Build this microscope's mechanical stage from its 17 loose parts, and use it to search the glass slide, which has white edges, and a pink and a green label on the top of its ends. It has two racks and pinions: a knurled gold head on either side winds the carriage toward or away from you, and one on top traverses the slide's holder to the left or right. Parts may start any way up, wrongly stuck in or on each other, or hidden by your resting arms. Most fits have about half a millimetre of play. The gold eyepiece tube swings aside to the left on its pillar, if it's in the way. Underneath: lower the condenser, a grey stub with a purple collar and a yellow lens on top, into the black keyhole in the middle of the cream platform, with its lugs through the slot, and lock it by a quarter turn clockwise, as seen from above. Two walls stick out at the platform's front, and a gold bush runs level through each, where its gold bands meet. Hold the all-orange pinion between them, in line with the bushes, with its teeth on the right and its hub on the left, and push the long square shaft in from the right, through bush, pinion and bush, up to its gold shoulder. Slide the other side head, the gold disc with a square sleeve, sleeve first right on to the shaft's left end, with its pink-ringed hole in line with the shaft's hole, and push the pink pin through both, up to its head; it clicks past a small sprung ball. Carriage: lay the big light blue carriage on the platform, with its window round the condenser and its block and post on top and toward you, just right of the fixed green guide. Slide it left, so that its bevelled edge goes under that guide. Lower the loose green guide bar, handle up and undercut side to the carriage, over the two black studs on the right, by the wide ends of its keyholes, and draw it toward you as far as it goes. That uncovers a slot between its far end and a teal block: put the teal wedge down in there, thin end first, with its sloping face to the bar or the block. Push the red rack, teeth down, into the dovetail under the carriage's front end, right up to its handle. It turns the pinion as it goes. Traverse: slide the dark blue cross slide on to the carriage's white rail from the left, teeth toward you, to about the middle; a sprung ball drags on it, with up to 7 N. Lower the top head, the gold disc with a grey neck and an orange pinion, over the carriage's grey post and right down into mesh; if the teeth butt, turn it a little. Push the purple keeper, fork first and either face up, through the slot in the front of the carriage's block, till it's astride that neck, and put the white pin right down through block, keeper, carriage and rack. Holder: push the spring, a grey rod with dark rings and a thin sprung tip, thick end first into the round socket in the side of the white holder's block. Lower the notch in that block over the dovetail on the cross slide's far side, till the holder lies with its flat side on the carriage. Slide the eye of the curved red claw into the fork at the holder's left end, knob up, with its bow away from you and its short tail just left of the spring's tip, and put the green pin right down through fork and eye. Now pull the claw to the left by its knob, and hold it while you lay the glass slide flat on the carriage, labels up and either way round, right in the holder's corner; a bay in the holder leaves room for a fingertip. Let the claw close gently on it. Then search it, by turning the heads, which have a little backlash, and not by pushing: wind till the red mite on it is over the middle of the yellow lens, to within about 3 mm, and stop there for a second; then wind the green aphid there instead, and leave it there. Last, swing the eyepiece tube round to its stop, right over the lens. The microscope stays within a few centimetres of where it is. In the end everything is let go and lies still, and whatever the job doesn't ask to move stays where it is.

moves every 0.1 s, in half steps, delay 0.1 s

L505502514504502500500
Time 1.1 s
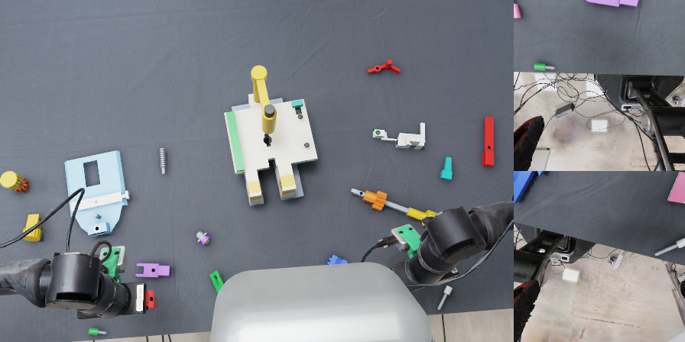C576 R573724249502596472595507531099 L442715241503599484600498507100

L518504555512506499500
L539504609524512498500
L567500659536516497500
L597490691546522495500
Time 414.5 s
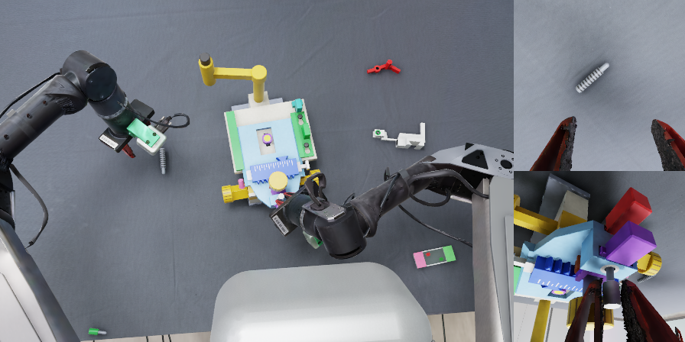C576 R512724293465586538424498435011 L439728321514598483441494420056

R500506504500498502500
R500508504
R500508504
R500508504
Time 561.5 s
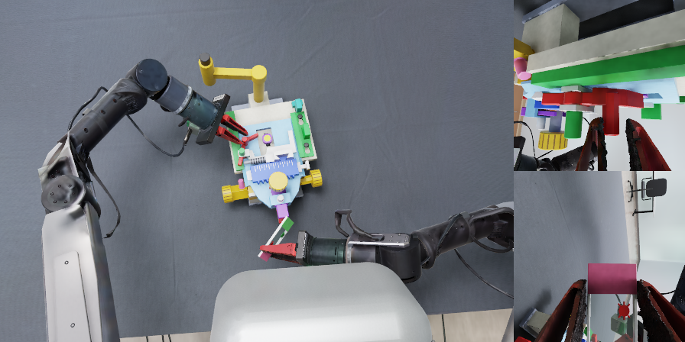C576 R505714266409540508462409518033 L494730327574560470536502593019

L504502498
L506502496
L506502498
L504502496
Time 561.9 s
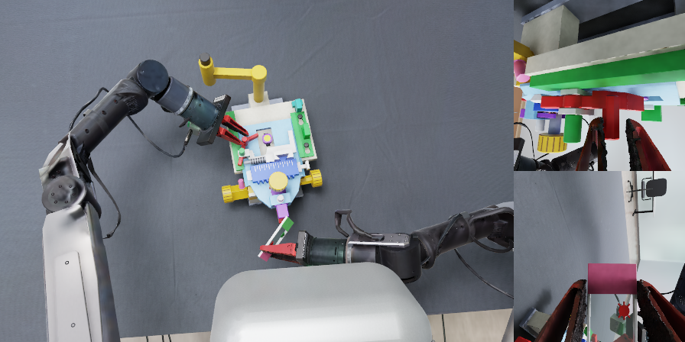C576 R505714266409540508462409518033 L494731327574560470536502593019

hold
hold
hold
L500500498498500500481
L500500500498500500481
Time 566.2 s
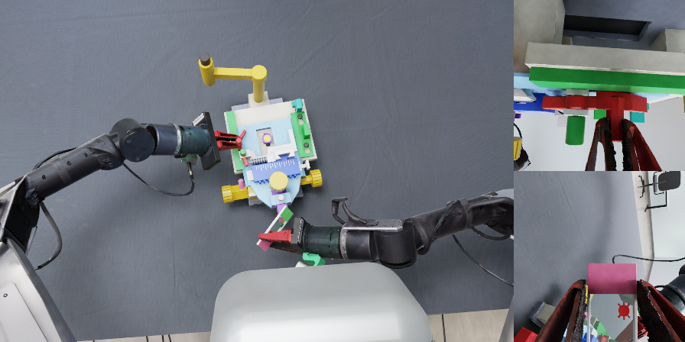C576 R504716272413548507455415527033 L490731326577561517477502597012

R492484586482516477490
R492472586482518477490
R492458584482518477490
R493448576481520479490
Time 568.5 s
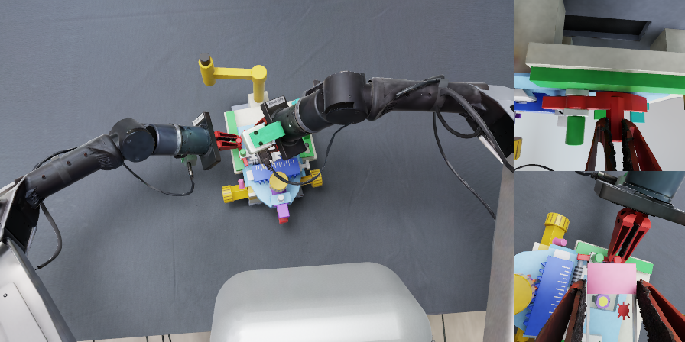C576 R501709318445584501463475590033 L490731326577561517477502597012

R492582534466526492490
R494572522470520494490
R495558514478516494490
R496536506486510497490
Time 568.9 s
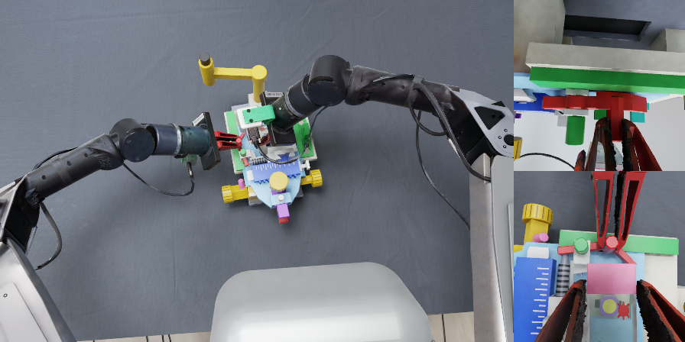C576 R500724326450586491480498598033 L490731326577561517477502597012

R496516498494502500490
R498506498
hold
hold
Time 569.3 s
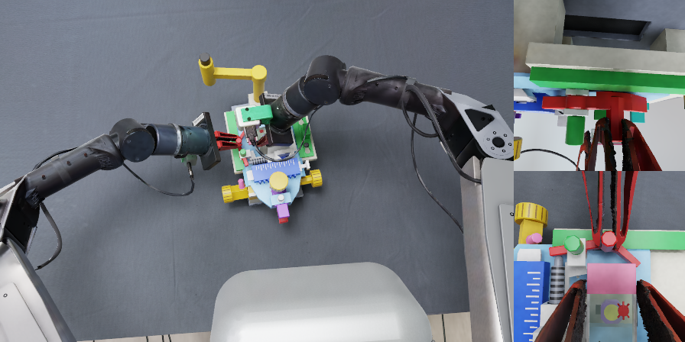C576 R500727326450586489481501598033 L490731326577561517477502597012

hold
hold
R500512498
R498530498502498500490
R498536498
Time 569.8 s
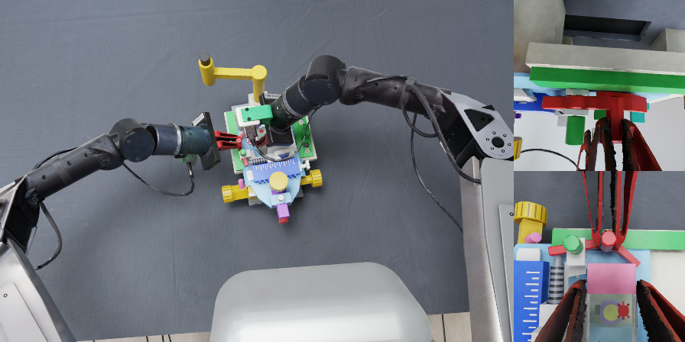C576 R500728326450586489481501598033 L490731326577561517477502597012

R498524498
R496508500
R496500502
R498498502
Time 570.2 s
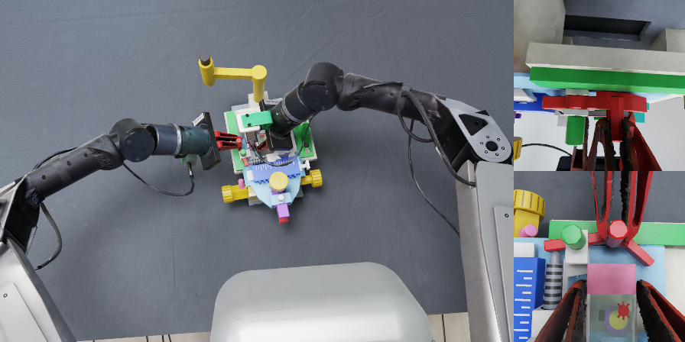C576 R500732325450586489480501598033 L490731326577561517477502597012

R498498502
hold
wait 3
R500502502502500502490
R498506502
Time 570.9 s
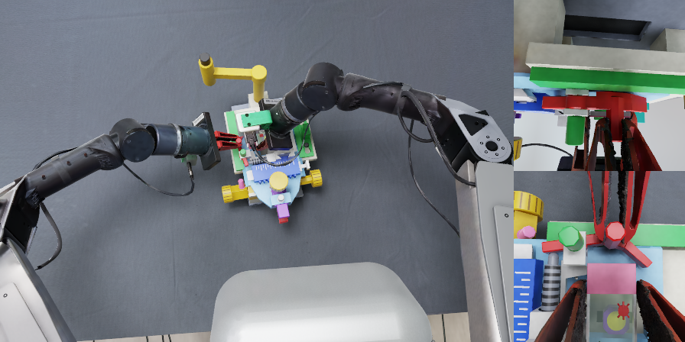C576 R499732325450586489480501598033 L490731326577561517477502597012

R500508500
R500508498
R500508498
R500508500
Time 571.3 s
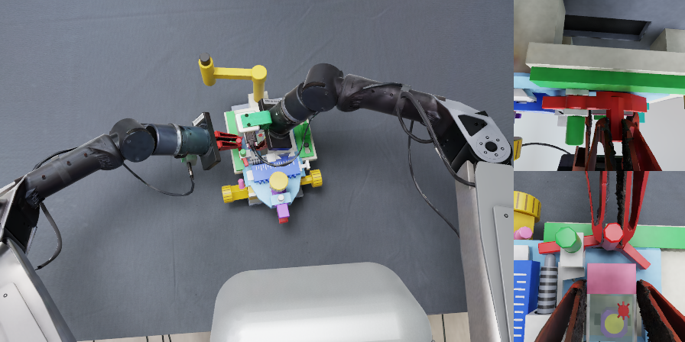C576 R499733325449586490480500598033 L490731326577561517477502597012

R500508500
R500508502
R500508502502500500490
R502504502
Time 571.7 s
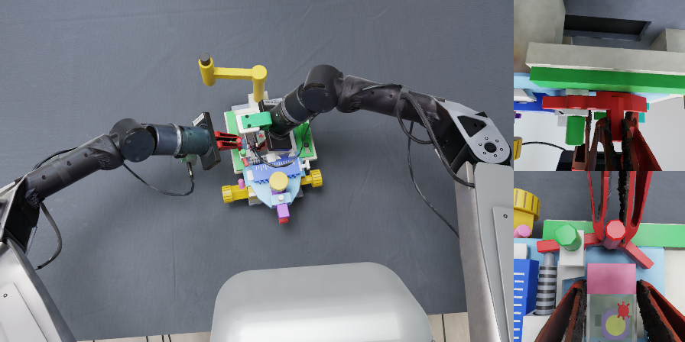C576 R499733325449586490480499598033 L490731326577561517477502597012

R504502496
R504502496
R504502494
R504502496
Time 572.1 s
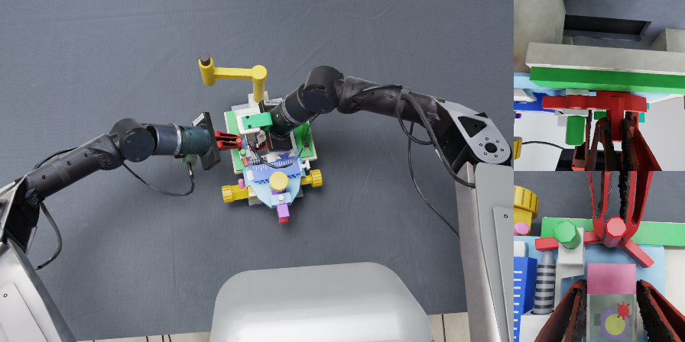C576 R500734325449586491480499598033 L490731326577561517477502597012

R502502496
hold
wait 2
R500502498500500500514
R502502500500500500506
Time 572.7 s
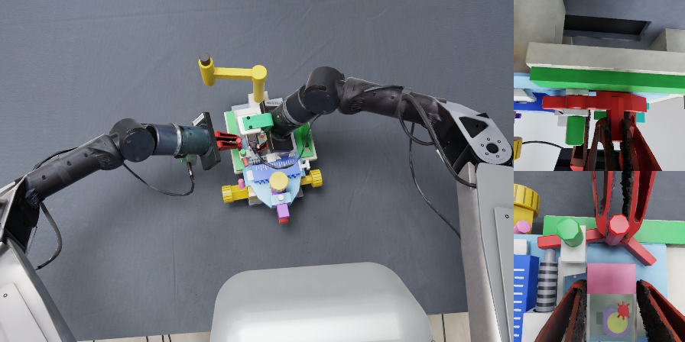C576 R500734325449586491480499598034 L490731326577561517477502597012

R500500500
hold
hold
hold
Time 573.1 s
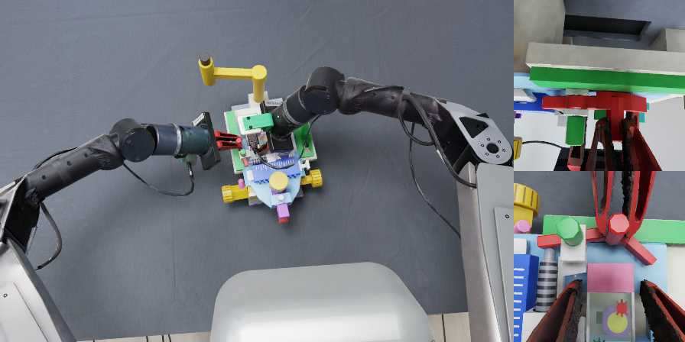C576 R500734325449586491480499598039 L490731326577561517477502597012

hold
R506490502
R512480505
R518474505
R517468509
R519468509
R519470509
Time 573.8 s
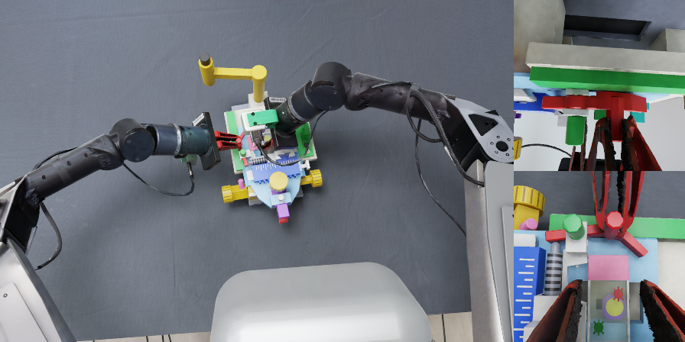C576 R503729326449585491480499598039 L490731326577561517477502597012

R518472507
R512482505
R506492502
hold
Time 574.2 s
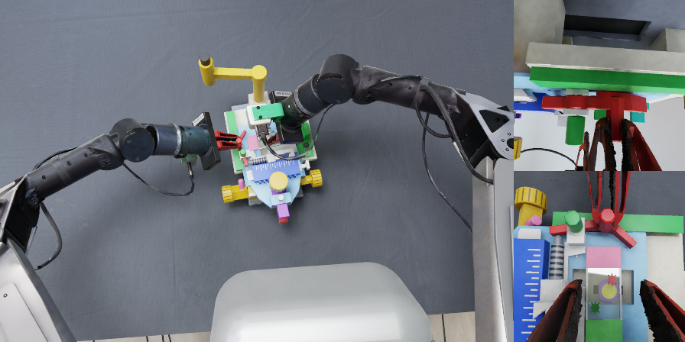C576 R504726327449585491481499598039 L490731326577561517477502597012

hold
hold
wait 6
L502500500500506500490
L504498500500512500490
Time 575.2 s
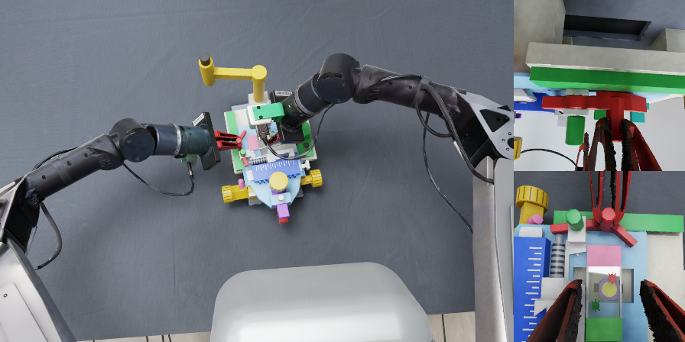C576 R505725327449586491480499598039 L490731326578561517478502597012

L504500502500512502490
L504500502500508502490
L504500500500512500490
L506500500500518500490
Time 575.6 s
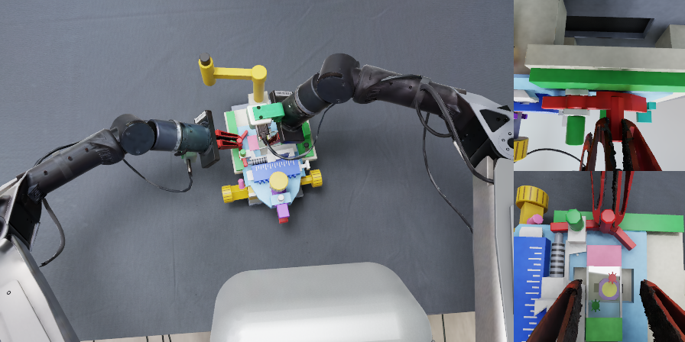C576 R505725327449586491480499598039 L491731326579561512485501599012

L506502502498520502490
L506500500498516502490
L506500500500508502490
L506500498500506500490
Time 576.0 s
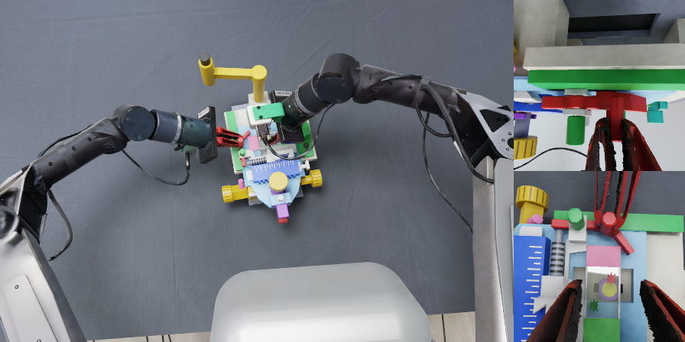C576 R505725327449586491480499598039 L491731326579561503495501600012

L506500498
L504500498
L504500496
L504500496
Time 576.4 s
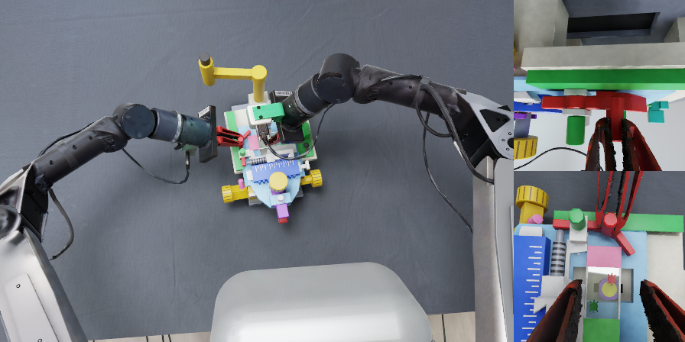C576 R505725327449586491480499598039 L492731326580561502496501600012

L504500496
L504500496
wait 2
L500500498500500500514
L500500500500500500506
hold
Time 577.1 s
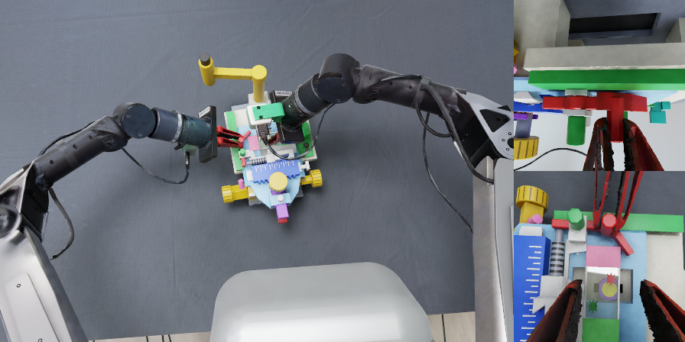C576 R505725327449586491480499598039 L492731326579561501497502600017

hold
hold
hold
hold
L492492501
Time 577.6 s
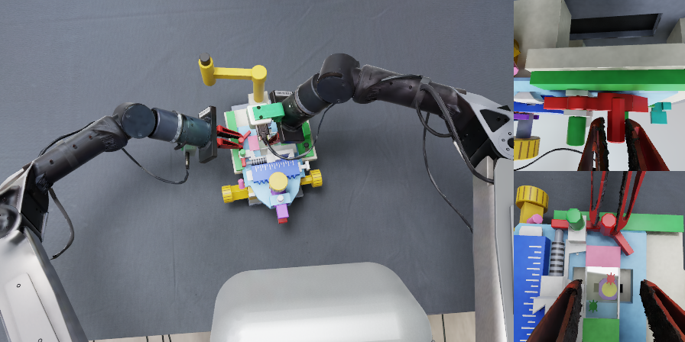C576 R505725327449586491480499598039 L492731326579561501497502600018

L482486501
L474480500
L470478500
L470478500
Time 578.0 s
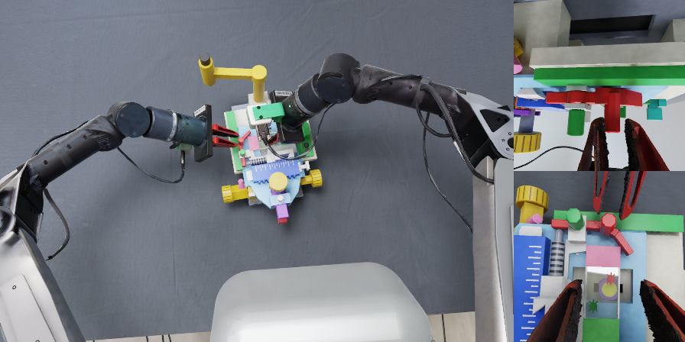C576 R505725327449586491480499598039 L489729326579561502497501600018

L480484501
L484478499
L488472497
L486466499
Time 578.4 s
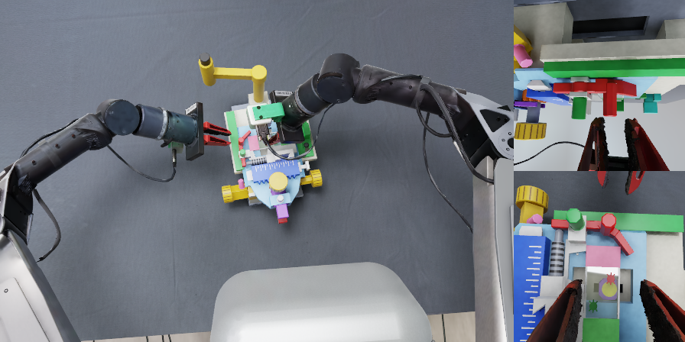C576 R505725327449586491480499598039 L485726326579561502497501600018

L488474501
L494474500
L498470498
L500464498
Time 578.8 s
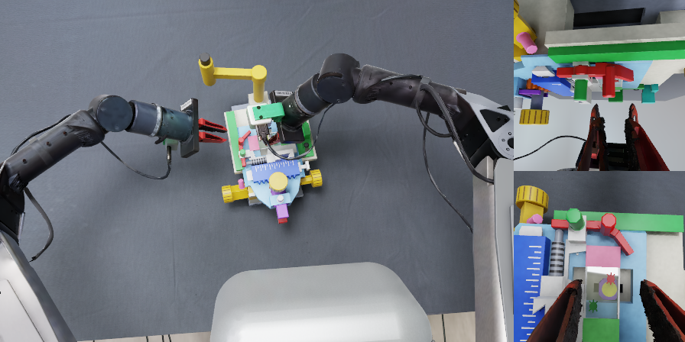C576 R505725327449586491480499598039 L484722326579561502497500600018

L498470500
L498484500
L498494500
L500496498
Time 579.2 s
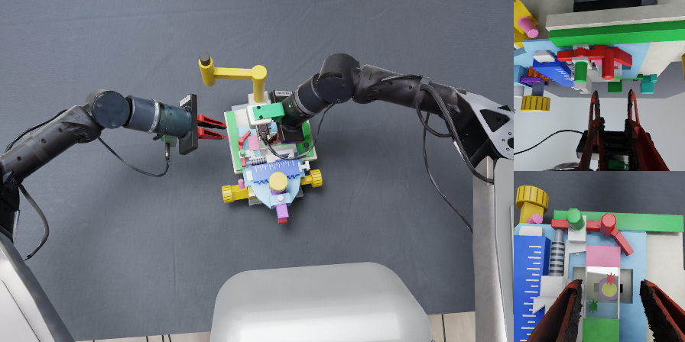C576 R505725327449586491480499598039 L483718327579561502497500600018

L500496498
hold
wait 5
L490530469488494493500
L471586400461482479500
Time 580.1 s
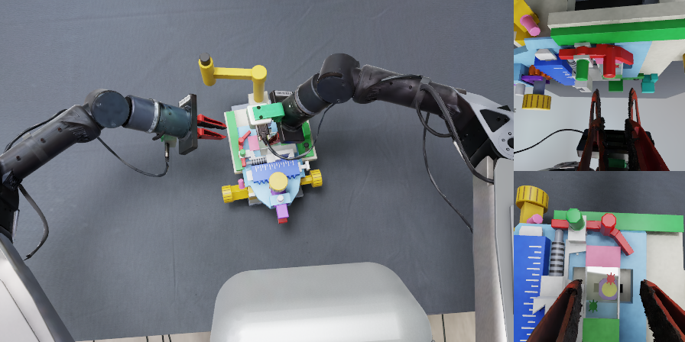C576 R505725327449586491480499598039 L484717326580560502497501600018

L449634338440472472500
L443630346443474478500
L460576415468484492500
L482526477492494499500
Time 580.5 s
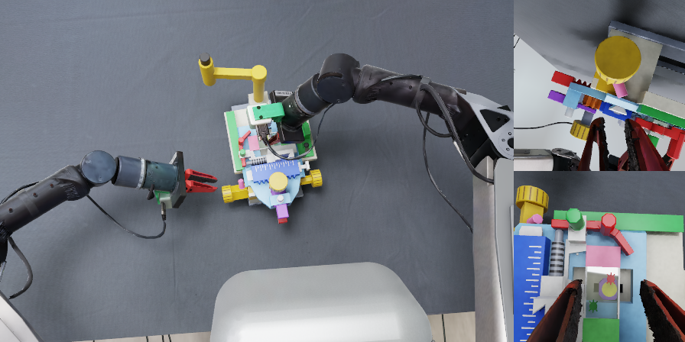C576 R505725327449586491480499598039 L477735301588547497486533593018

hold
hold
hold
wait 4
L510510501500500500540
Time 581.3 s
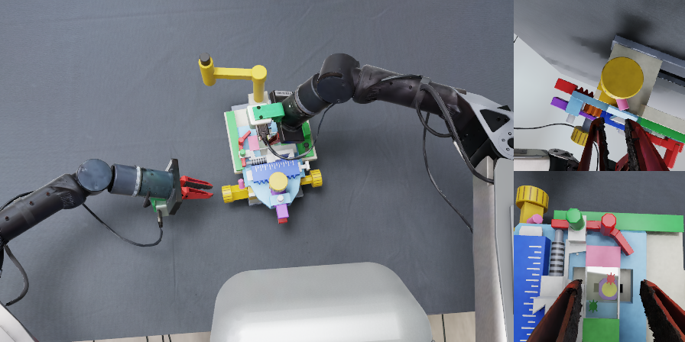C576 R505725327449586491480499598039 L476737300588547497484535592018

L516518501500500500540
L520522499500500500531
L518524499500500500511
L514522499
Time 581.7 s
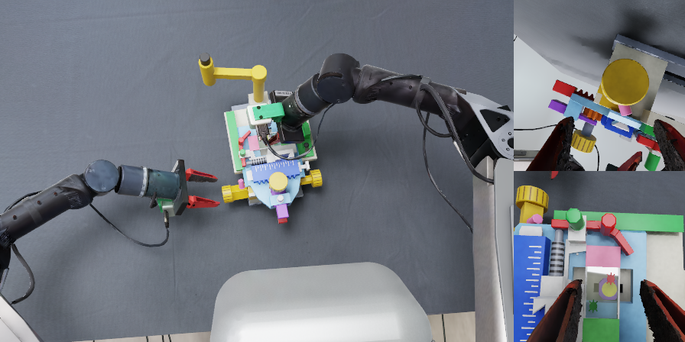C576 R505725327449586491480499598039 L480739300589546497485535593061

L512520501
L510518501
L508518501
L506516500
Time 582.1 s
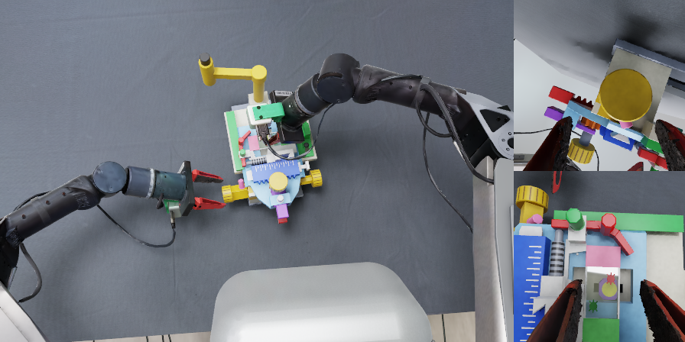C576 R505725327449586491480499598039 L482741300589546497485535592061

L506516500
L506516500
L504514500
L504514502
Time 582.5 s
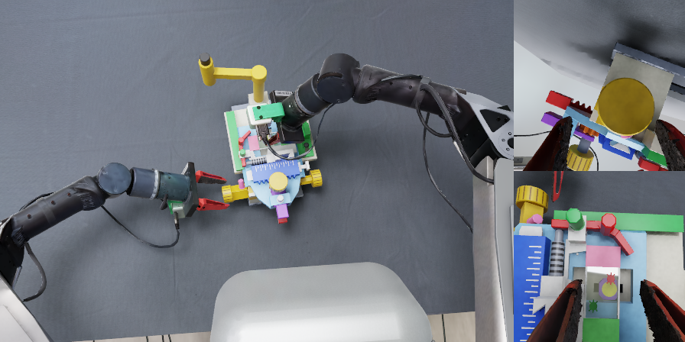C576 R505725327449586491480499598039 L484743300589546497485535592061

L502514502
L504512500
L502512500
L502510500
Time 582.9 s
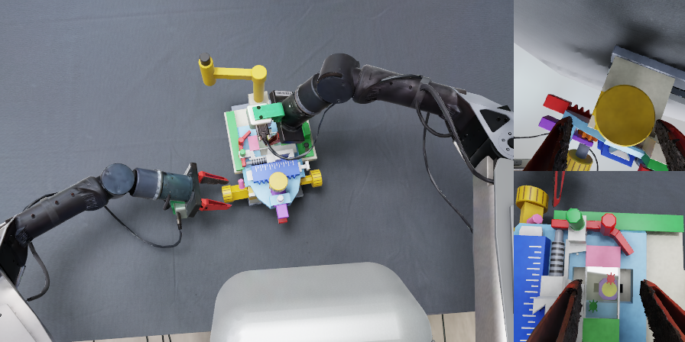C576 R505725327449586491480499598039 L485744300589546497485535593061

L500510502
L500510502
L500512502
L500510500502500502500
